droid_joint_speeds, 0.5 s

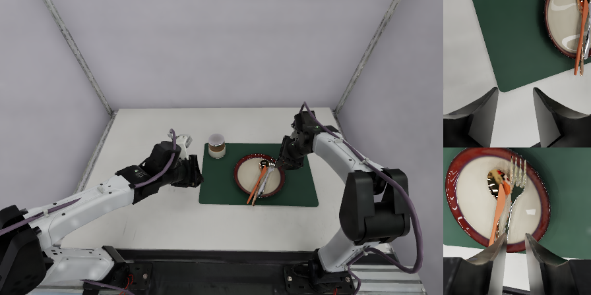R joints 5 95 71 -42 -11 23, 352 -227 103, 38 23 -90, -21 -92 -32, 25. L joints -39 75 49 -14 -3 -29, 281 77 137, 63 -42 -65, -26 -91 34, 42. Camera -114 -34 796, 62 3 -78, 2 -100 -2

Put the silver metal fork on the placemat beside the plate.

[0.31, 0.11, 0.24, -0.25, 0.43, 0.31, 0.70, 0.15, -0.29, -0.01, -0.33, 0.02, 0.41, 0.42]
